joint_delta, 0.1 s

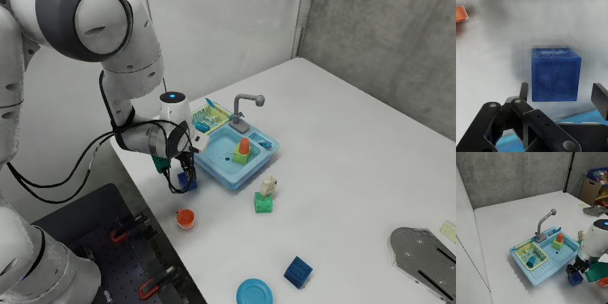R joints 14 34 5 -139 -18 173 49, 427 183 68, 1 1 -100, 20 98 1, 72. Camera 191 -363 828, 41 53 -75, 79 -61 0

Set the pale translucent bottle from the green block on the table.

R427410543474519427438501
